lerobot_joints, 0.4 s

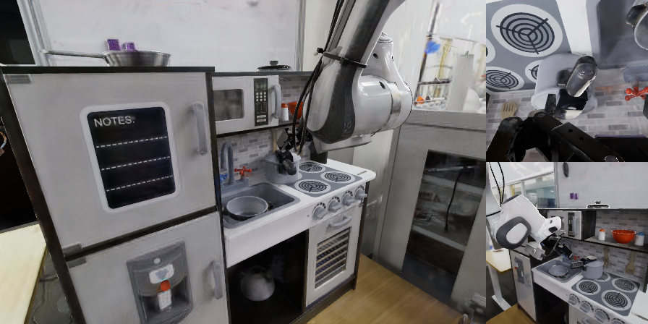R joints -3 21 -8 -140 3 201 0, 620 -136 145, 63 -18 -75, 25 97 -2, 88. Camera 165 344 331, 80 -52 -31, -56 -83 -4
{"j1.pos": -3.3, "j2.pos": 20.7, "j3.pos": -7.7, "j4.pos": -140.2, "j5.pos": 3.5, "j6.pos": 200.7, "j7.pos": 0.0, "grip.pos": 100}

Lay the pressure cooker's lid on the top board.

{"j1.pos": 10.3, "j2.pos": 29.4, "j3.pos": -16.7, "j4.pos": -131.7, "j5.pos": 23.2, "j6.pos": 205.6, "j7.pos": -0.9, "grip.pos": 100}
